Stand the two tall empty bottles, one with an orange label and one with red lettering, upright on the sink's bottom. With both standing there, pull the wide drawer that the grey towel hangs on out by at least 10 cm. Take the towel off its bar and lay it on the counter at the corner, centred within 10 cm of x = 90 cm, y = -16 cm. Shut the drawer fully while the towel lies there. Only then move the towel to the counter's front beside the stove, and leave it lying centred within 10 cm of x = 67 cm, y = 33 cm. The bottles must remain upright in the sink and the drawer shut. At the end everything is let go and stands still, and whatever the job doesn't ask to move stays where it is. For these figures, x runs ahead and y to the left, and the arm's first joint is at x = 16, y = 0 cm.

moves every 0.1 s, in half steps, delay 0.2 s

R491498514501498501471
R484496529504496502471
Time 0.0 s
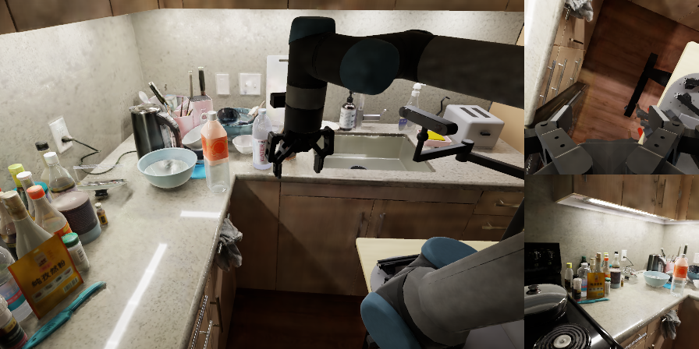C531 R516588393497600500596502528085

R470494556506492503472
R463494571506490503488
R445490599510486504500
R435488617511484506500
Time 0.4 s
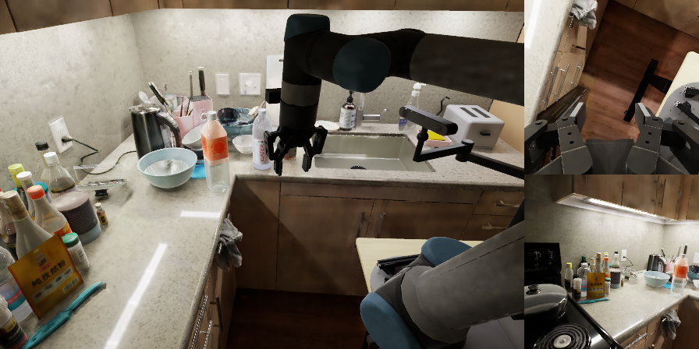C531 R512588399496600503595503531056

R426486631514482506500
R427488633513480507500
R427488633514480506500
R429488634514480506500
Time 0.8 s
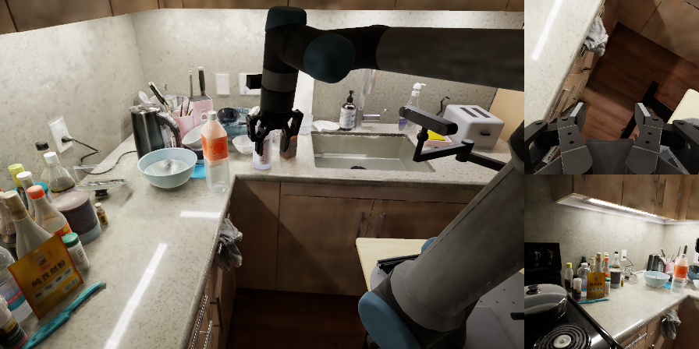C531 R500585420492599510591504541056

R427486633514482506500
R427486633513482507500
R427488633511482506500
R427488633511482506500
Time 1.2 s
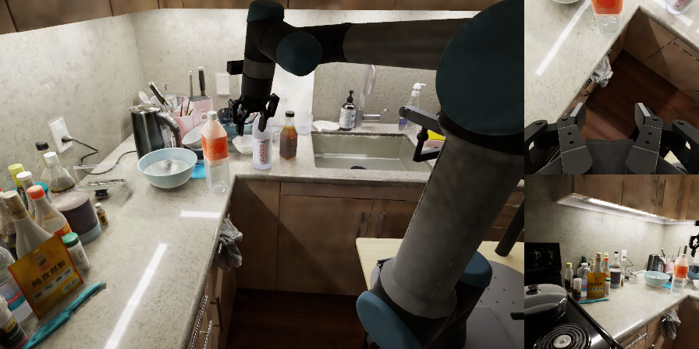C531 R487582444486597517585503552056

R427488633514482506500
R429488631514482506500
R439492613511484506500
R448494596508486506500
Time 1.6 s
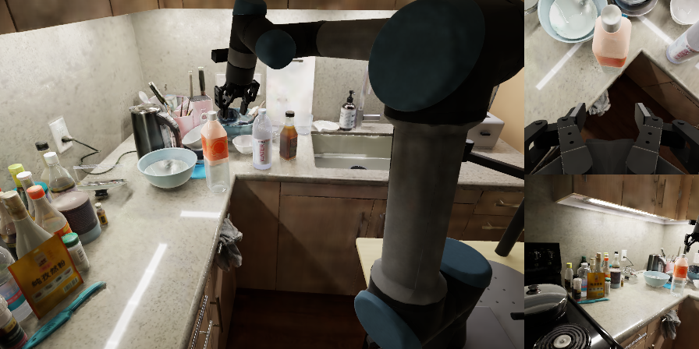C531 R473579468480595523579502562056

R464498567506490503500
R473498553504492502500
R488500525
R494502511
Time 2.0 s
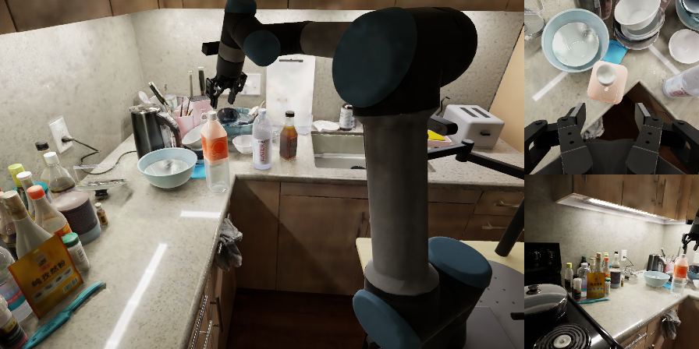C531 R464578484475593527573500568056

R500506500
R500504500
R501504499
R501506499
R501506499
hold
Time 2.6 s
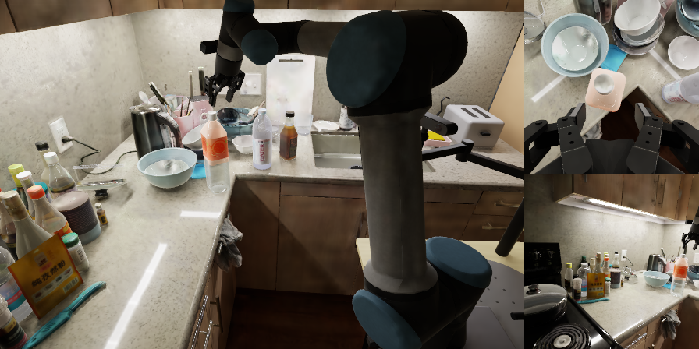C531 R463577487474593527572500569056

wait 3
R491506503
R480512505
R464532515
R456546523
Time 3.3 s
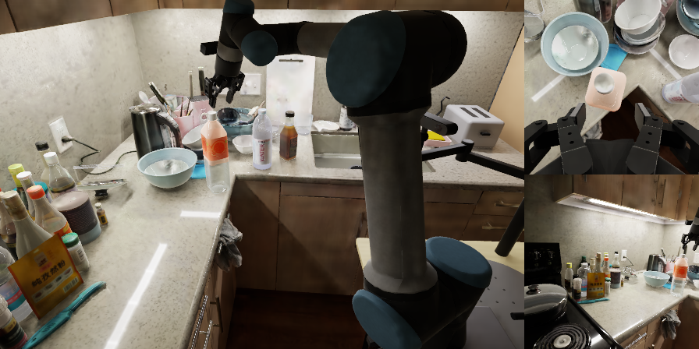C531 R462579487474593527572500569056

R461550526500500500494
R470542523501500501494
R481530518501500501494
R484524515
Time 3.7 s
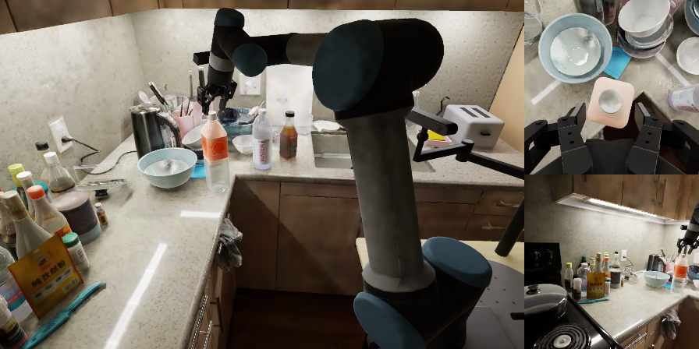C531 R456586490474593526572501569053

R491512508
R494504503
R497498500501500499460
R496498498500500500460
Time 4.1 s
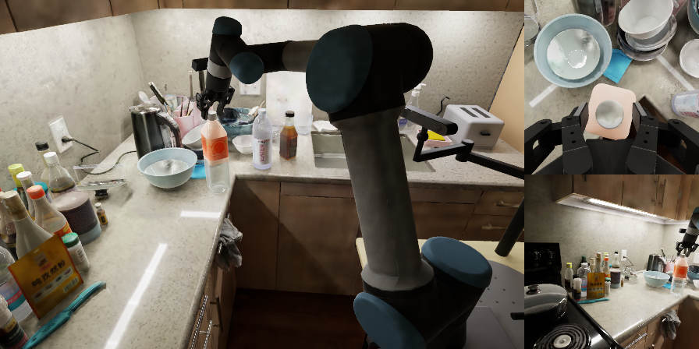C531 R454591493474593527572501569050

R497498500500500500460
R497498500500500500467
R499498501501500499470
R499500501500500500470
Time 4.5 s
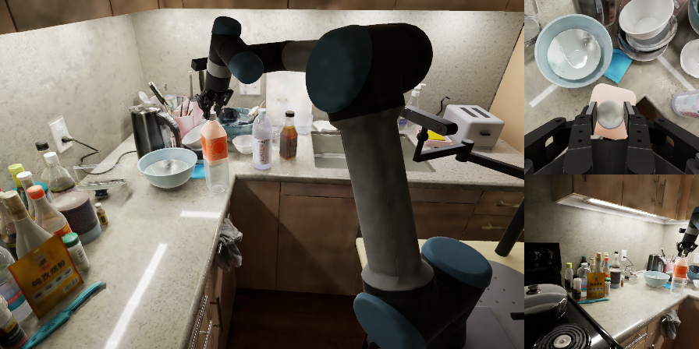C531 R454590493474593527572501569030

R500500500500500500470
hold
hold
hold
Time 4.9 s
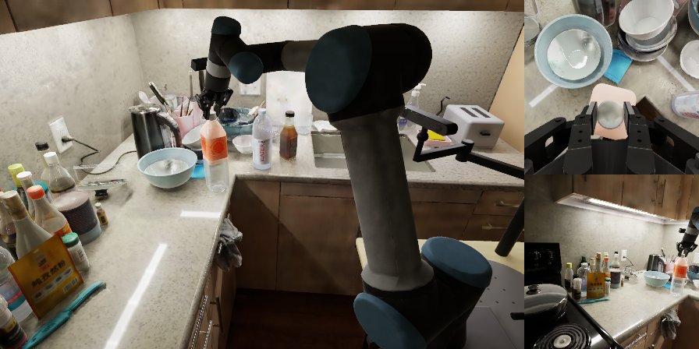C531 R454590493474593527572500569030

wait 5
R503486500
R506472500
R527452502
R548442504
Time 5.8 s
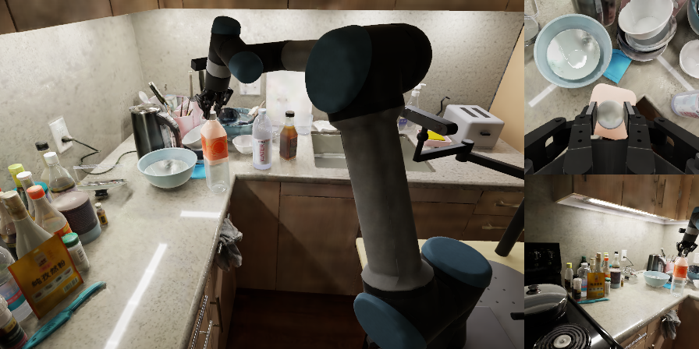C531 R454590493474593527572500569030

R594456515
R625476522
R653492528
R656492528
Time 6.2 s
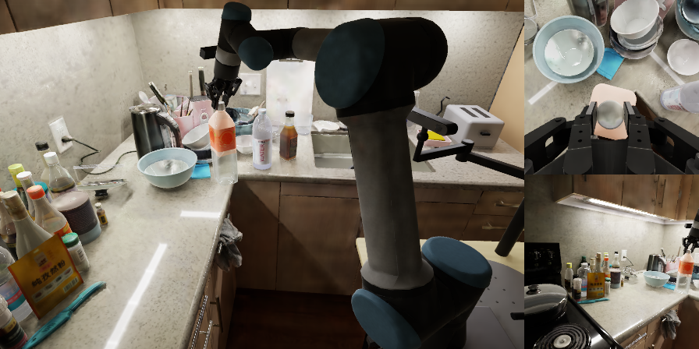C531 R464582494474593527572500569030

R659494528
R659494528
R658494527
R658494527
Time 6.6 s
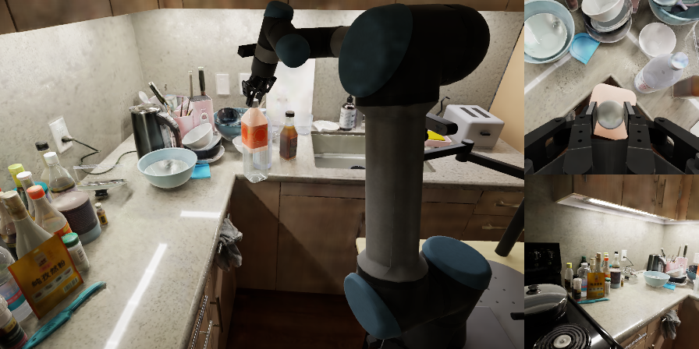C531 R493582499474593527572500569030

R658494527
R659496528
R658496527
R658496527
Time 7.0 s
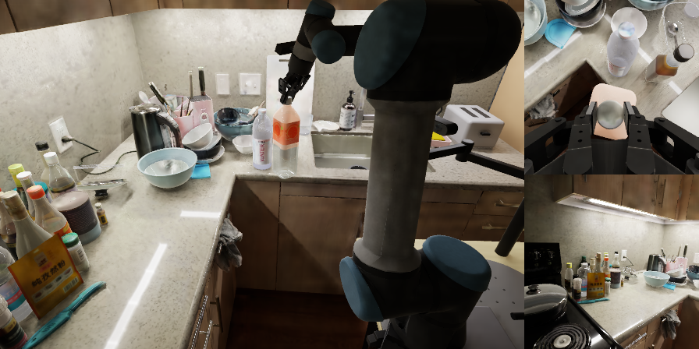C531 R521581505474593527572500569030

R656496525
R658496527
R638496523
R620494521
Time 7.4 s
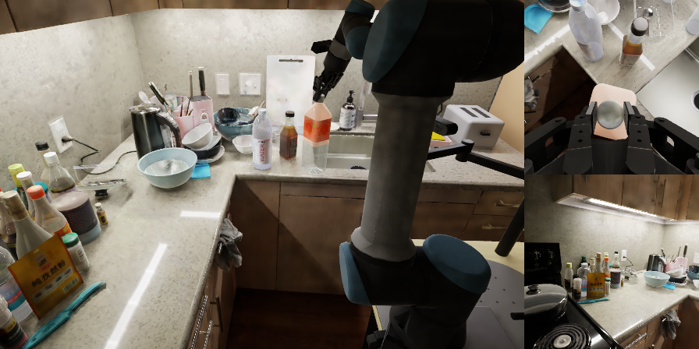C531 R550581510474593527572500569030

R583498515
R565498513
R531500506
R515498505
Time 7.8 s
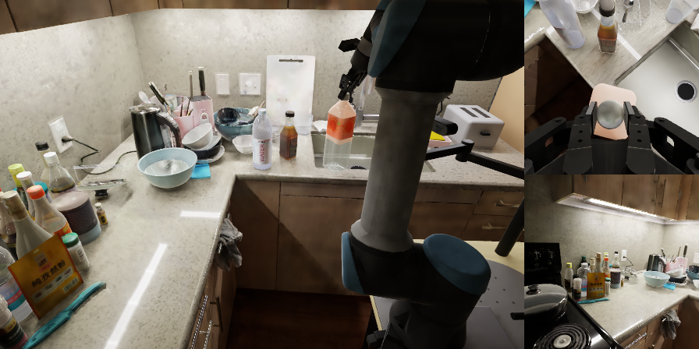C531 R569580513474593527572500569030

hold
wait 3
R510502510
R519502520
R543506545
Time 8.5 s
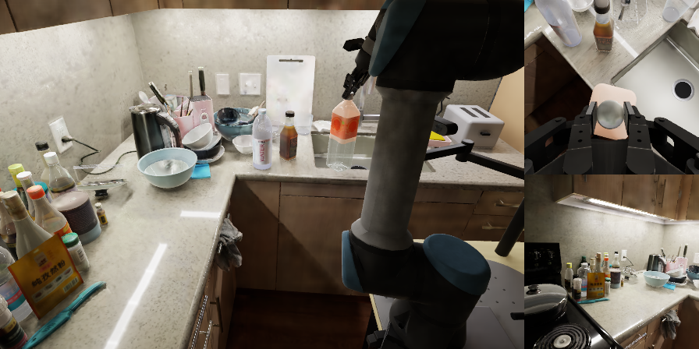C531 R572580514474593527572500569030

R559508565
R584510591
R596510604
R603514612
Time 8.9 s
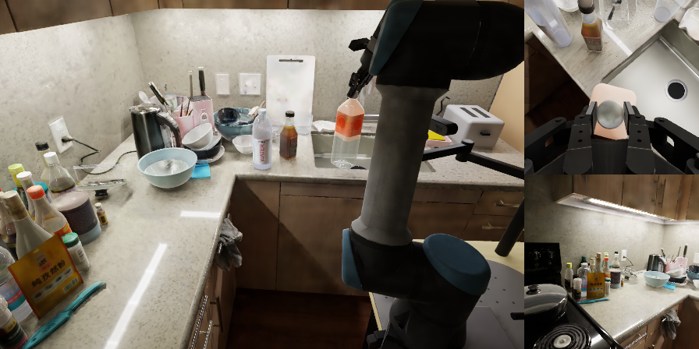C531 R580581522474593527572500569030

R600518609
R577540584
R556562562
R528608529
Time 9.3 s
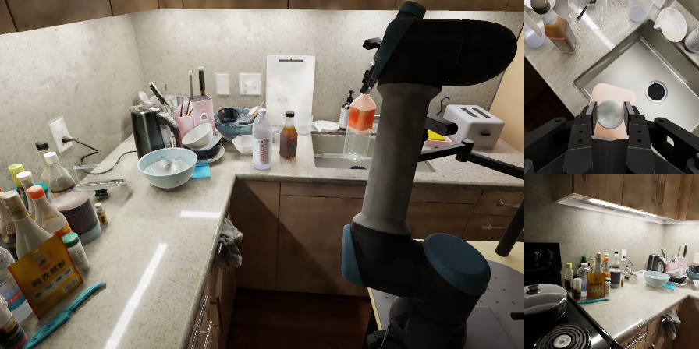C531 R598584542474593527572500569030

R512632513
R501648499
R500642500
R500616500
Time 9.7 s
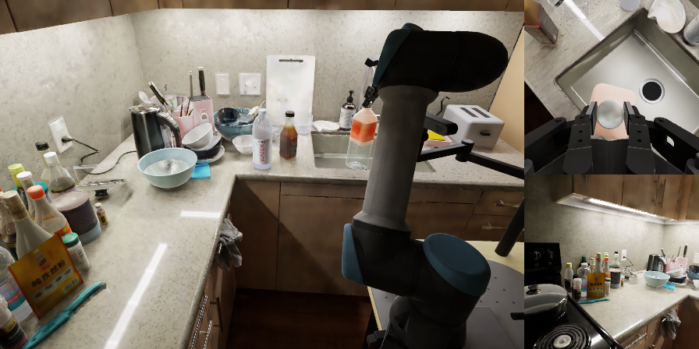C531 R603603547474593527572500569030

R500592500
R501560499
R500546497
R500534497
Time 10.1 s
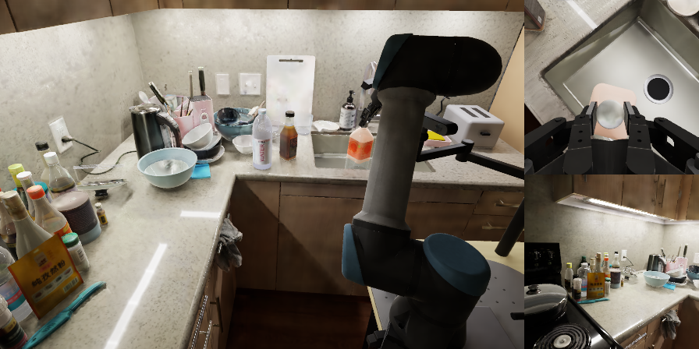C531 R603622547474593527572500569030

R499532499
R500522500
R499512499
R499506499499500501522
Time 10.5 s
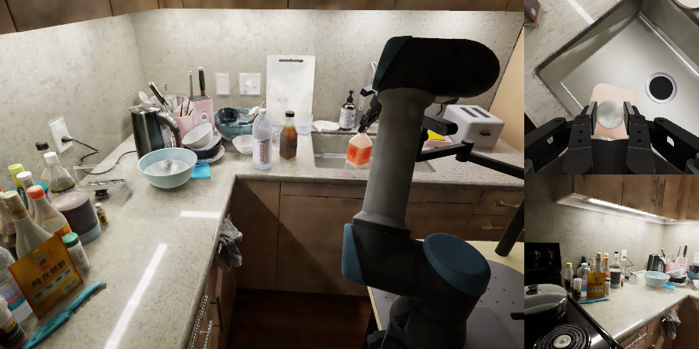C531 R603627547474593527572500569030

R499504499500500500522
R500504500500500500522
R501502499500500500515
hold
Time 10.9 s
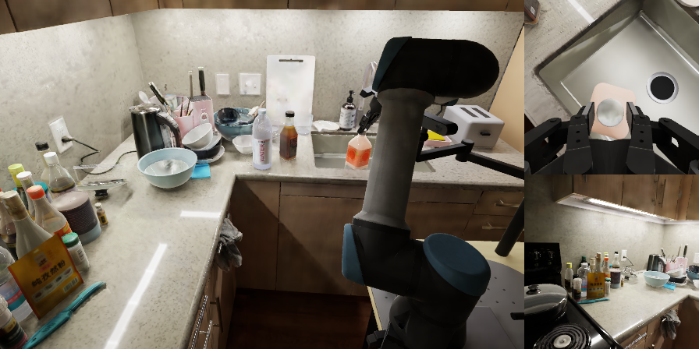C531 R603628547474593527572500569043

hold
hold
hold
hold
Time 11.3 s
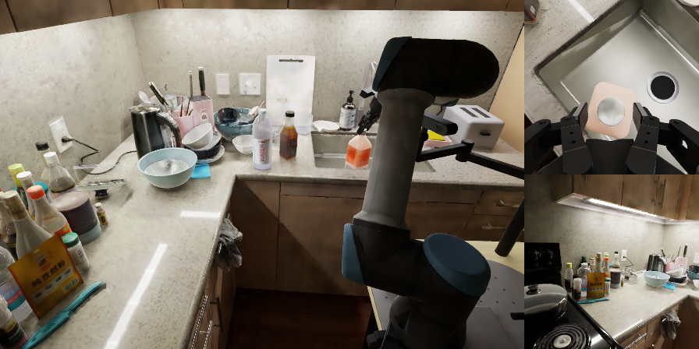C531 R603629547474593527572501569052

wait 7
R500486500
R500472500
R501434499
R501406499
R479380492
R454376489
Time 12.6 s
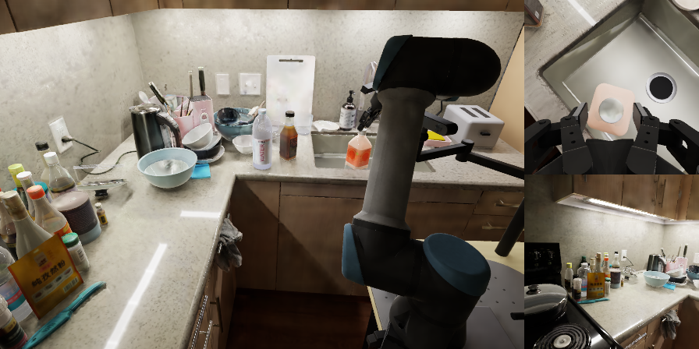C531 R603622547474593527572501569052

R406396479
R378418476
R354444471
R351452471
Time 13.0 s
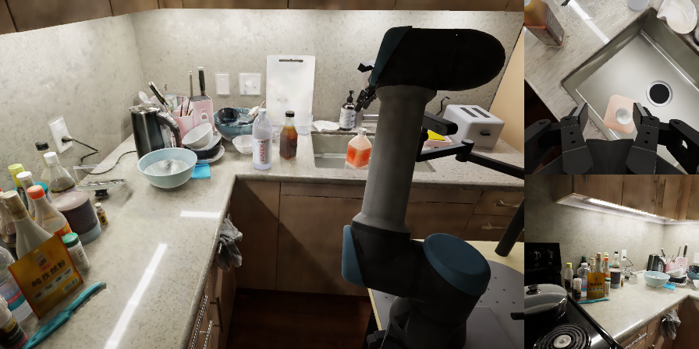C531 R593602545474593527572501569052

R347462469500502500500
R347464469
R347470466500506500505
R347474466499508499505
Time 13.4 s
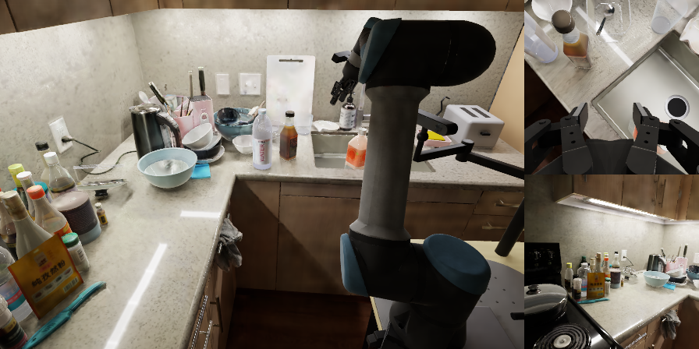C531 R566594540474593527573500569052

R347484464499514499500
R345490465500516500500
R345498462500522500500
R345504462500524500500
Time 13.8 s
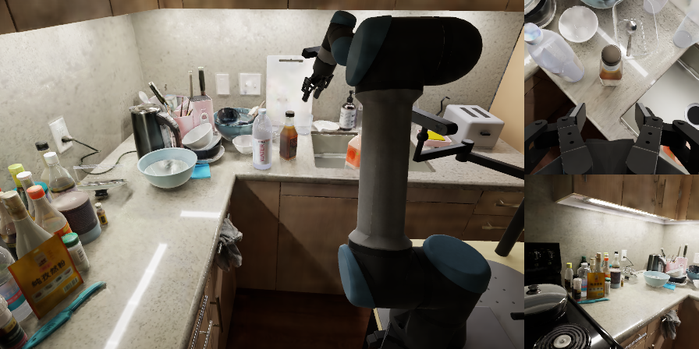C531 R539589534476593528577500564056

R361508464500524500500
R379510469500520500500
R416510478500514500500
R442510486499510499500
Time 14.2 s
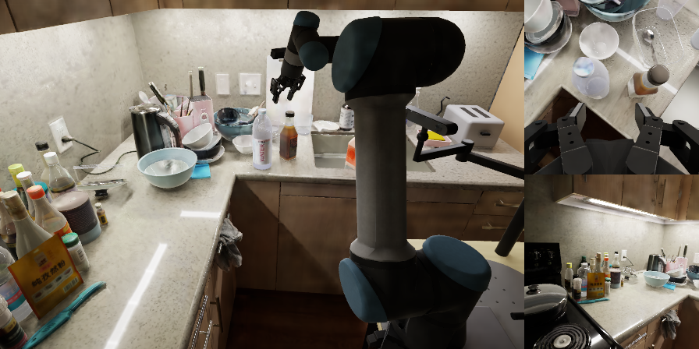C531 R513589528480593532585500553056

R476510495
R487508498
R497508500
R497506500
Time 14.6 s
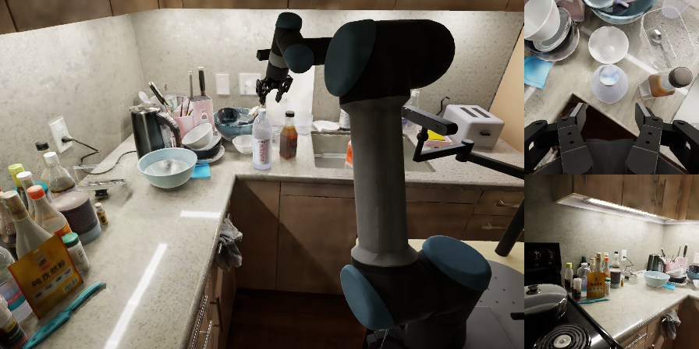C531 R504590525482593533588500548056

R499508499
R499508499
R499506499
hold
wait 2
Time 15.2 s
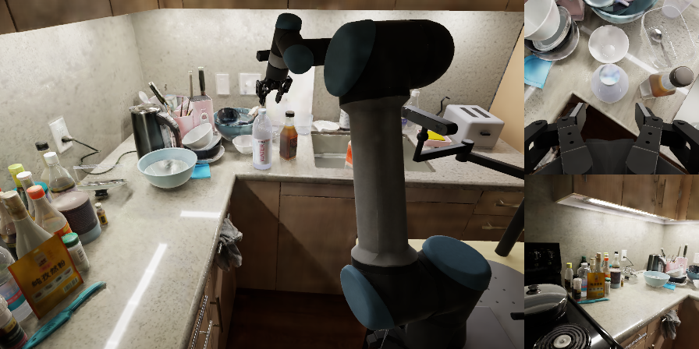C531 R503590525482593533588500548056

R494508508
R490516518
R478532540
R467542556
R467542556501500501494
R475536543501500501494
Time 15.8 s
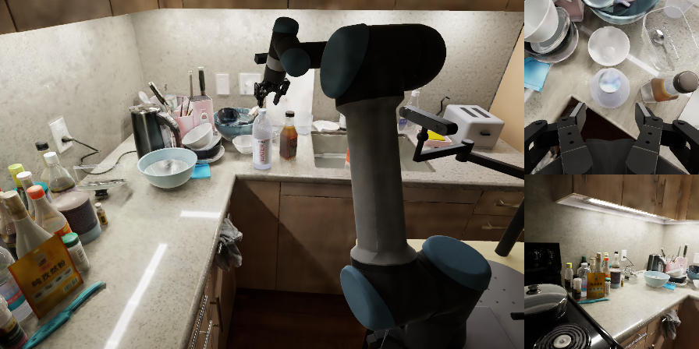C531 R501594529483593532588500548056

R485528528500500500494
R487524521
R493512513
R496504507
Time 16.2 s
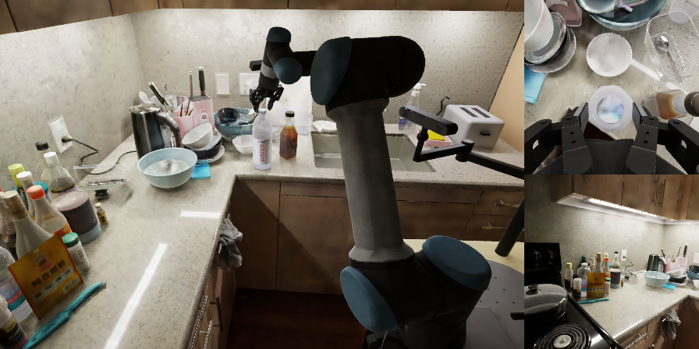C531 R497601537482593532588500548050

R499496501501500501460
R500498500501500501460
R500498500501500501460
R501496501500500500467
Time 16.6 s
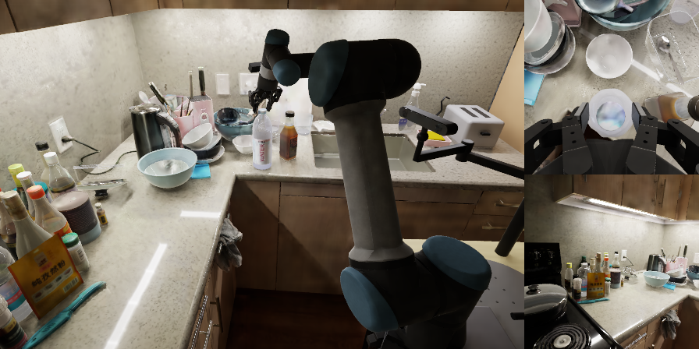C531 R496603538482593532588500548041

R500496500500500500470
R500496500500500500470
R500500500500500500470
hold
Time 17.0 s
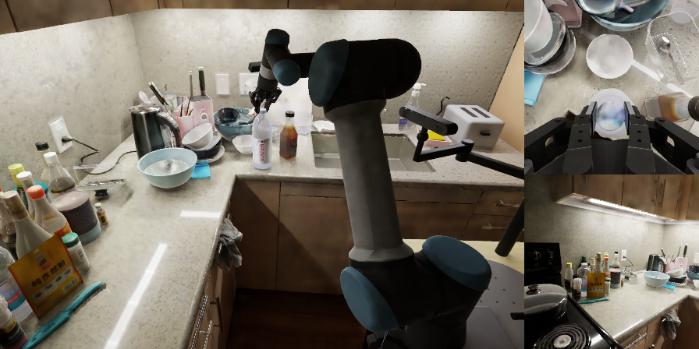C531 R496602538482593533588500548030

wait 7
R500486494
R500474489
R511452465
R521440444
R555446409
R581460393
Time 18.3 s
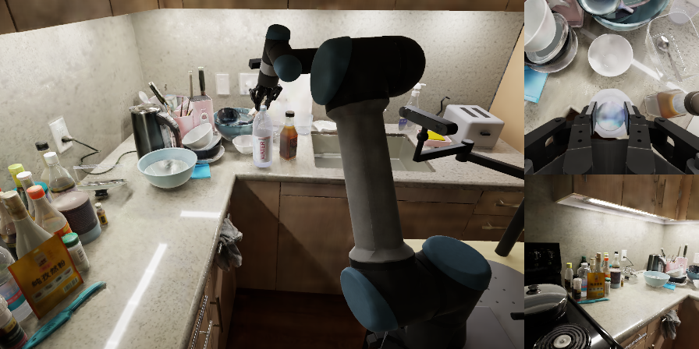C531 R497597534482593532588500548030

R609474388
R619474398
R638484424
R647488443501502501490
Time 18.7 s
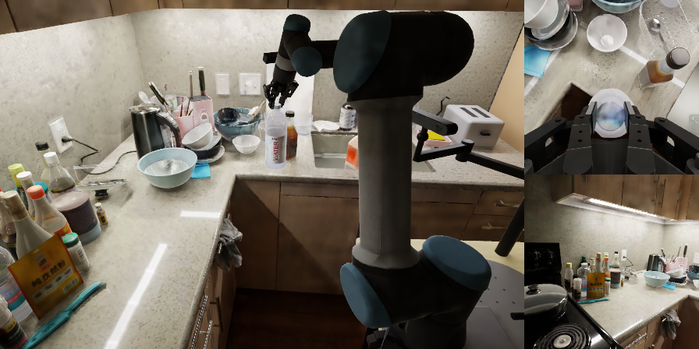C531 R512590516482593532588500548030

R656494473501504501490
R657496486
R660500500500504500490
R660500500
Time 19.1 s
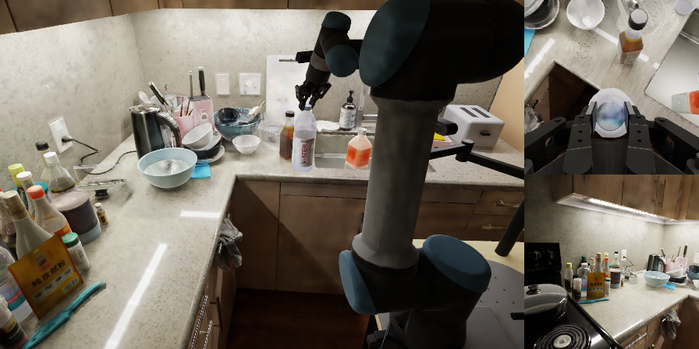C531 R538588507482593533589500546030

R660502503500504500490
R660502503500504500490
R660502503
R658502501500504500490
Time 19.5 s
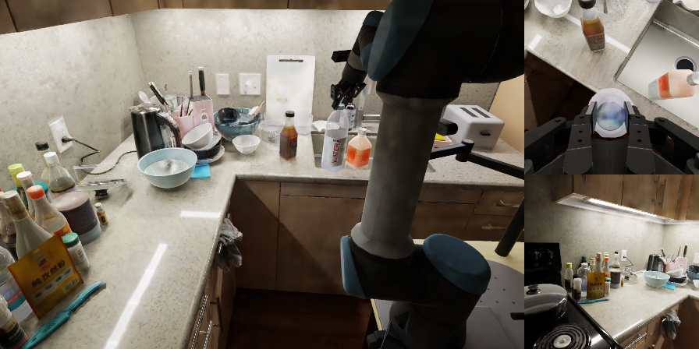C531 R568588508483593534590500544030

R658502507500504500490
R658504513
R653506536500504500490
R647508553
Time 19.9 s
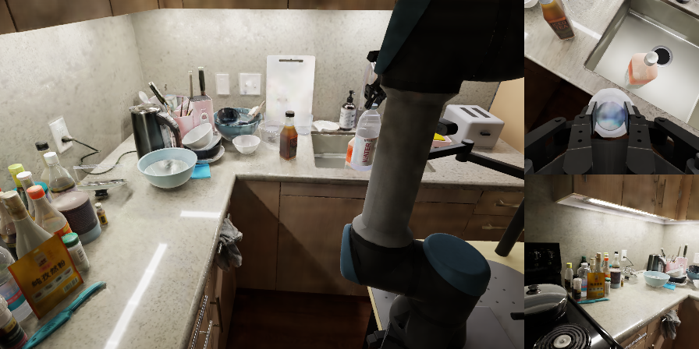C531 R596588509484593534591500542030

R626512590
R610516608
R584520630
R573524632
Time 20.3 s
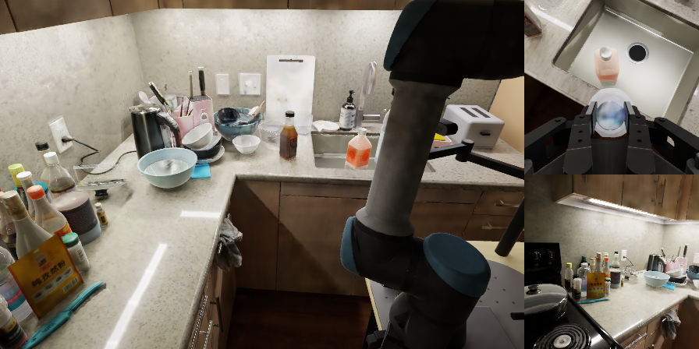C531 R622589520485593535591500540030

R550550607
R535578574
R515622533
R505644514
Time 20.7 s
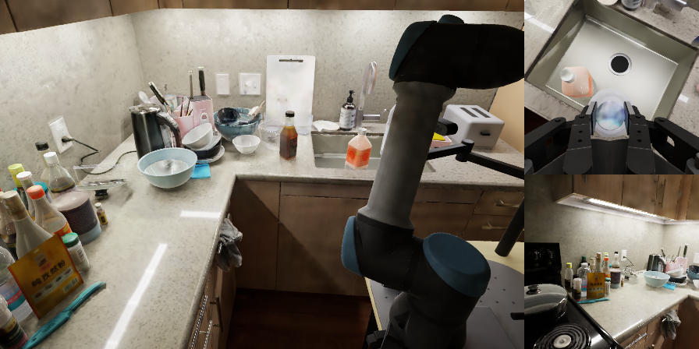C531 R634594541485593535591500540030

R497660500
R497656500
R497632500
R497606500
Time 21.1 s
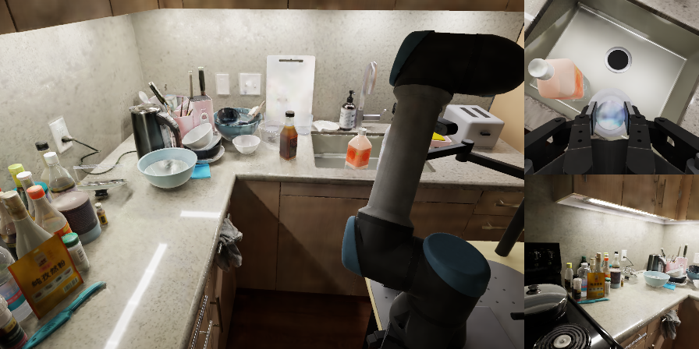C531 R636618544485592535591499540030

R497572500
R496556498
R496542498
R496538498
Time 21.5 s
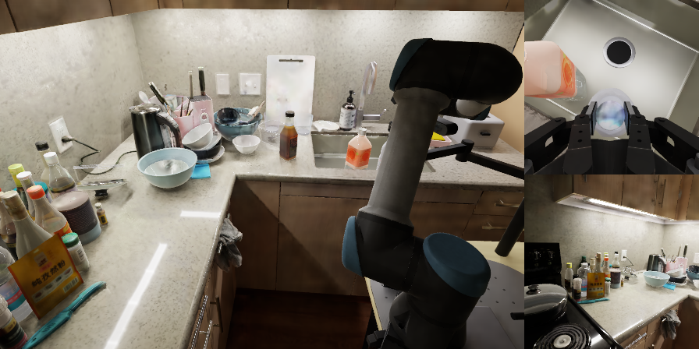C531 R636635544485592535591499540030

R496526498
R496516498
R496510498499502501522
R496510498499502501522
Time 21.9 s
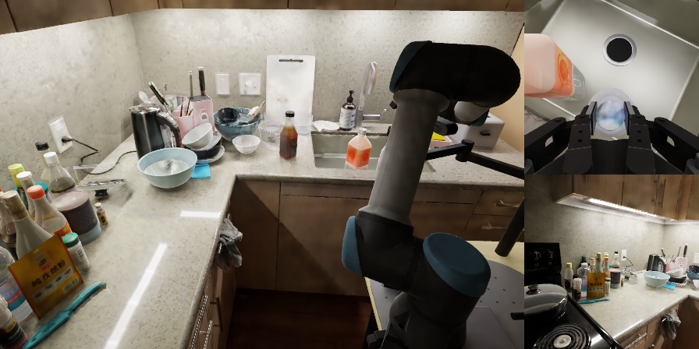C531 R636639544485592535591499540030

R496510498499500501522
R496510498497500500515
R497506497
hold
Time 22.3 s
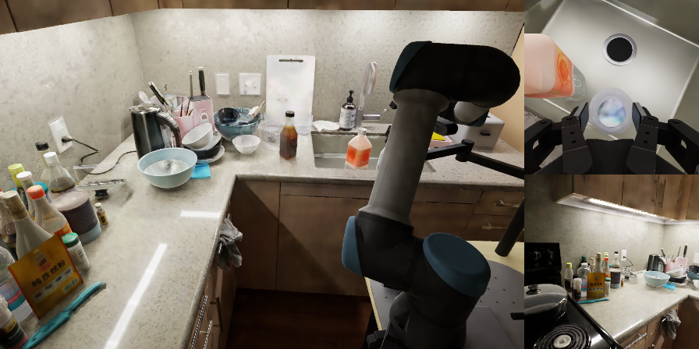C531 R636640544485593535592500540051

hold
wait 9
R500486500
R500472500
R501434499
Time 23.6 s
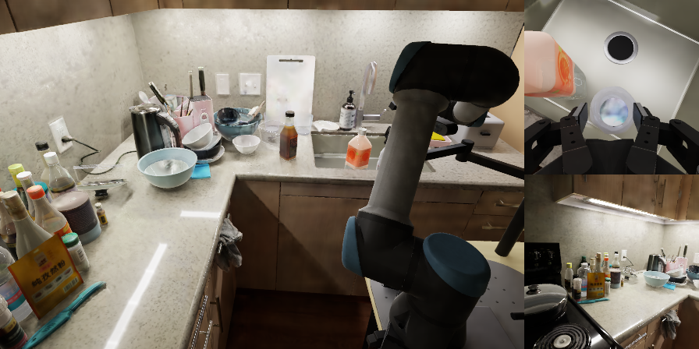C531 R635640544485593534592500540052

R501406499
R489370494
R475356491
R434366480
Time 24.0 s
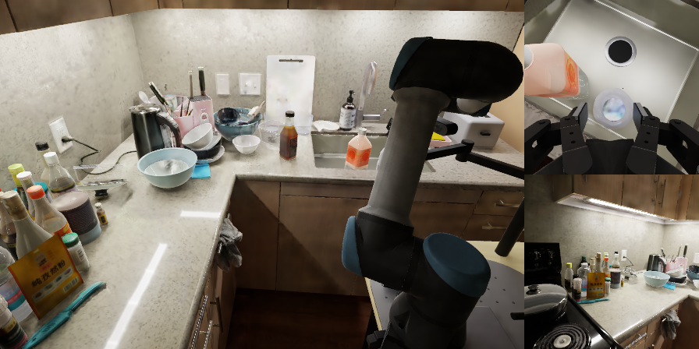C531 R635629543485593533592501540052

R402388475
R369420467
R359434465
R354450459
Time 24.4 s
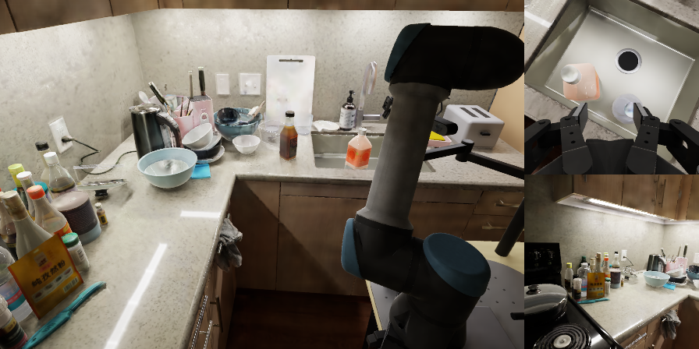C531 R623607540485593534592500539052

R354452457
R354460448500502503500
R354466442501504504500
R357476434500508506474
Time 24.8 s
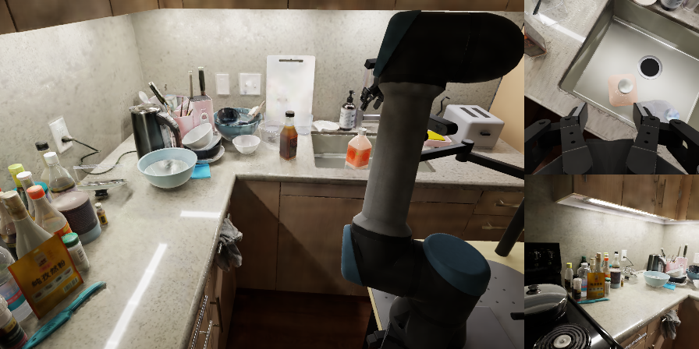C531 R597598533485593534592501539052

R360482428500508506474
R363490420500510508475
R365498416498510510491
R369504412498512510500
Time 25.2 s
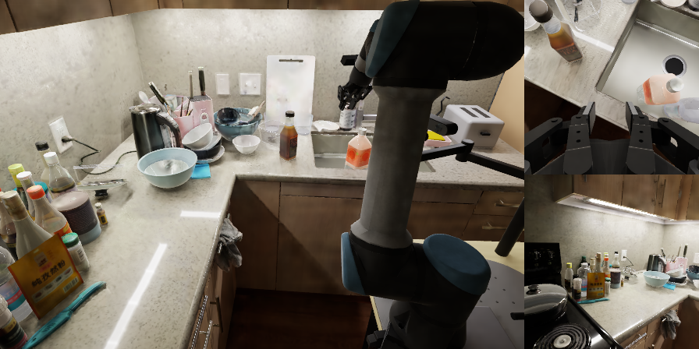C531 R572594521483592534594504535031

R369508409498514510500
R372512406500514511500
R374514405498516513500
R375516403498514513500
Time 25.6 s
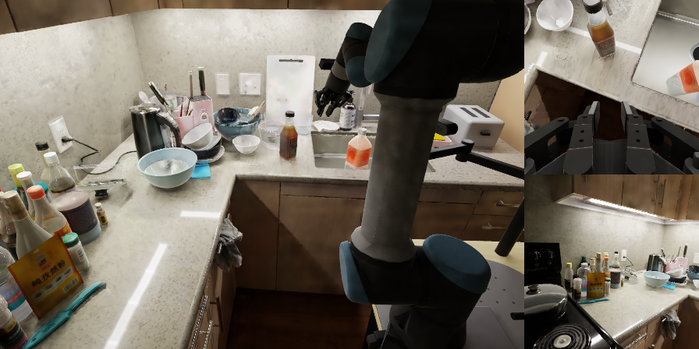C531 R548595505480592535596510528026

R375518403498514513500
R378524401498514513500
R381530401498514513500
R387544398498514516500
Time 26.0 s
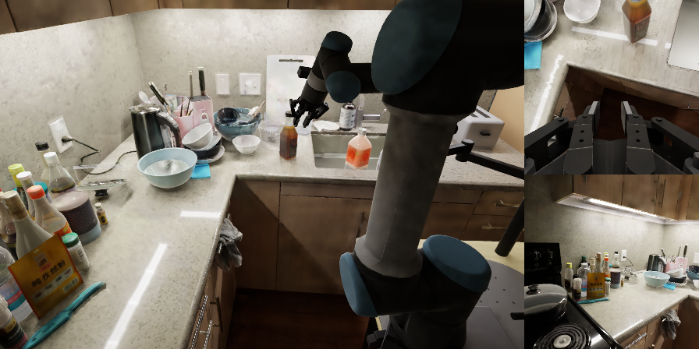C531 R526598488476590536597518519026

R392554398498514518500
R404570396497514520500
R411578397498512521500
R422592398498510521500
